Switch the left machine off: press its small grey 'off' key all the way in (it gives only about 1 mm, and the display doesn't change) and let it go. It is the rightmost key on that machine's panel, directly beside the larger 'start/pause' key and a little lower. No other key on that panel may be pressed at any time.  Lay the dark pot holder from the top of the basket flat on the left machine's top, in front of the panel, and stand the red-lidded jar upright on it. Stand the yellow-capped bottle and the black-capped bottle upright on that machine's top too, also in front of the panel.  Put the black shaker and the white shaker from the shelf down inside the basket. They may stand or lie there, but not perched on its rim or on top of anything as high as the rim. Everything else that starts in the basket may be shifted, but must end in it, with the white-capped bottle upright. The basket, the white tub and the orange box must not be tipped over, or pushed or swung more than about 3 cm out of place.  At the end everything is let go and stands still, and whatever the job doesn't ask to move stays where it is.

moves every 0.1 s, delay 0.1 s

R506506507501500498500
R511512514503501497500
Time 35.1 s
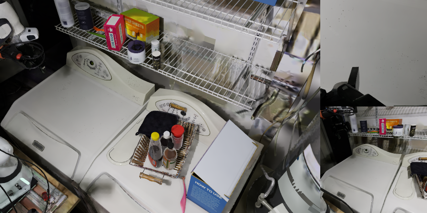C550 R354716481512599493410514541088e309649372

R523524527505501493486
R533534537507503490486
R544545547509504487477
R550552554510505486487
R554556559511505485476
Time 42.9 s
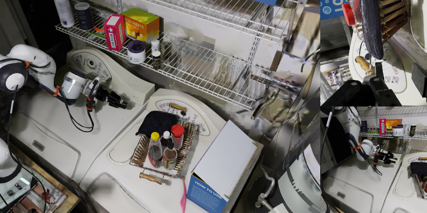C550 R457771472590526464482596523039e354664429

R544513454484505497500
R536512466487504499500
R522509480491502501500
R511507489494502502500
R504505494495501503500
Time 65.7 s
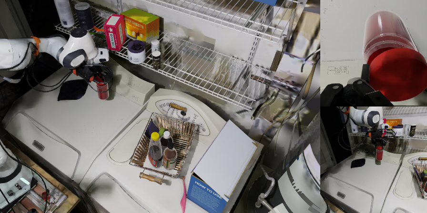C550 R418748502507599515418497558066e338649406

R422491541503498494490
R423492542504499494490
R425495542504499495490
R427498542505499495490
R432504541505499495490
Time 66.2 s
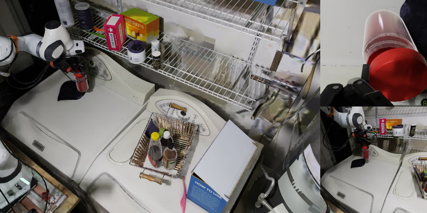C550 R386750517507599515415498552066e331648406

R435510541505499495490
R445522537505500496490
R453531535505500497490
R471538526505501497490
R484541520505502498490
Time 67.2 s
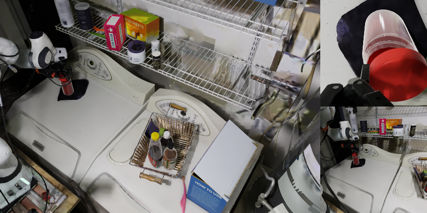C550 R358774531508599515412500548066e335652419

R503494509505503497490
R503493509506502497490
R503494509506502497490
R503495509506502497490
R502496508505502498490
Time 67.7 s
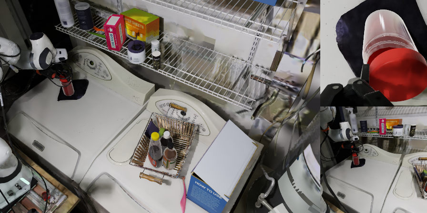C550 R358775531509599515412500548066e336653420

R502496507505502498490
R502497507505502498490
R502498507505502498490
R502499507505502498490
R502499507505502498490
R502498507505502498490
R502498507505502498490
R502498506505502498490
R501499505504502498490
R499498503
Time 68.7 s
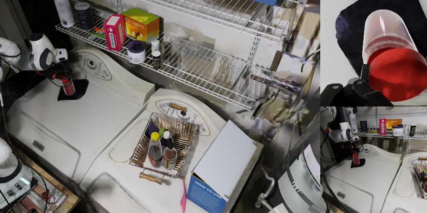C550 R359775532510598518413500549066e336653420

R499498502
R499498500
hold
R500498499
R500498499
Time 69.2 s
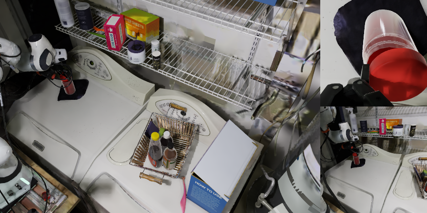C550 R359775533511598519413500550066e336653420

R500498499
R500498499
R499498499
R500498499
R500498499
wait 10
R500500500499500500522
R500500500499500500522
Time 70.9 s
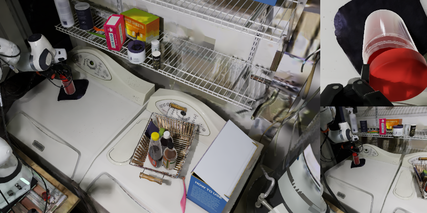C550 R359774533511597519413500550066e335653419

R498488498499500500522
R497478495499500500515
R499461491499501500506
R501448487
R518441484501503500495
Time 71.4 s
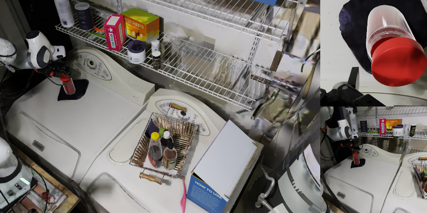C550 R360767532513597520414501552088e333651415

R535440482502504499495
R556441480502506498492
R569443478502508498500
R575444479502508498492
R575445481503508498500
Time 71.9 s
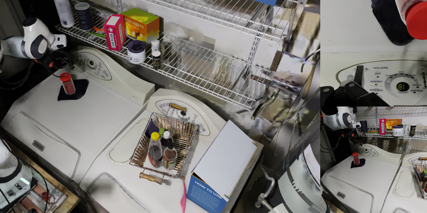C550 R376743525520595522420502560078e326647403

R575447483503508498493
R575448484503508498500
R578451484503508498493
R580454484503508498500
R584458484502508498495
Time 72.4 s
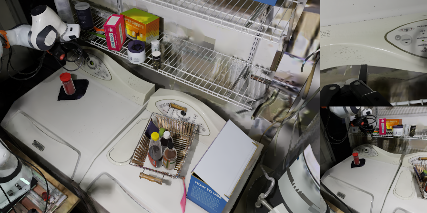C550 R408718516530592525431503572067e327646398

R587462485502508498500
R591467487502507498500
R594472489502507498500
R598477489502507498500
R600480490502507498500
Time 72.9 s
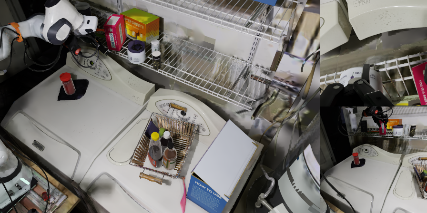C550 R439701506539589526442502581065e334648400

R602484490502507499500
R603487490502507499500
R599491492502506499500
R596494494502505499500
R579498499501503500500
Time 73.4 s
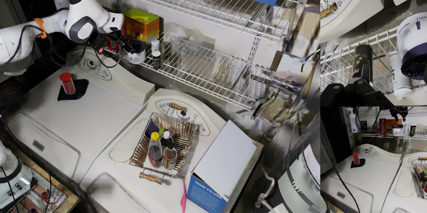C550 R469693498546586524452501588065e346651407

R565501502501501500500
R543505507
R527507509
R516509509500497502500
R511509508500497502500
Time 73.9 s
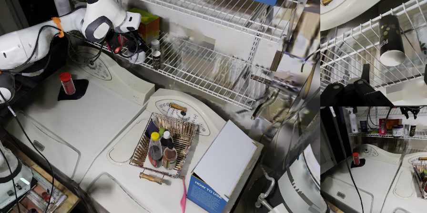C550 R486690496549584523457501590065e357657413

R509510506499497502500
R509511506499497502500
R509510505499497502500
R508507503
R505503501
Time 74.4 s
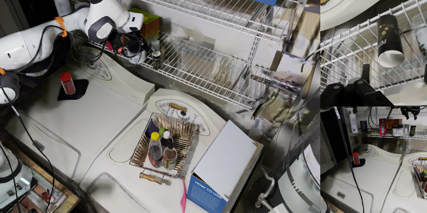C550 R488693498547585523455500589065e360659415

hold
R498498500
R496498500
R496499500
R497500500
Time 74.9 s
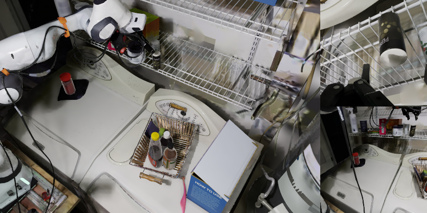C550 R489693498547585524454500589065e361660416

R497500499
R498500499
R498500498
R498500498
R498500498
R498500498
R498501499
R498501499
R498502499
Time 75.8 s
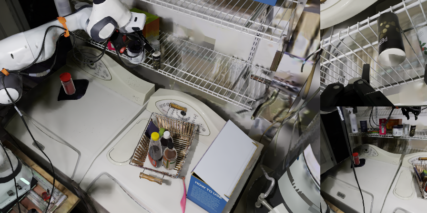C550 R489692498546585524454500589065e361660415

R499501499
hold
hold
hold
hold
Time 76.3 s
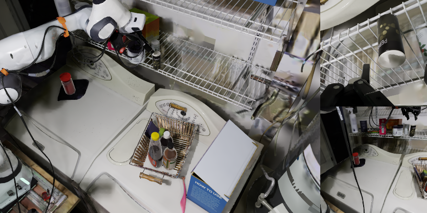C550 R489693498546586524454500589065e361660415

hold
R505509503
R510517506
R516528510
R523535514
R526536515
R526533515
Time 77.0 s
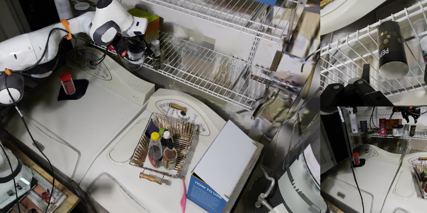C550 R490700499545586523454501589065e362661416

R521521513502501498500
R516510510502501498500
R513501509502501498500
R511497508502501498500
R510497508502501498500
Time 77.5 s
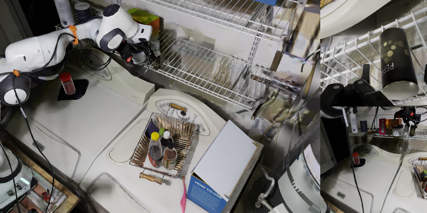C550 R494708500545586523454501589065e365664418

R510498508502501498500
R510498508
R510499508
R508501506
R506502505
